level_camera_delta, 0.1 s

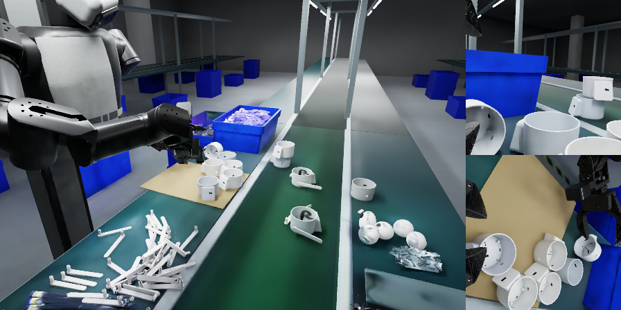R -148 415 929, -2 66 75, 100 -3 5, 32. L -133 480 1352, 90 9 43, -6 99 -8, 92. Camera 607, 0 39 92, 100 1 0

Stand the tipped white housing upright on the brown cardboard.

R505473476500501498502 L500500500500500500500
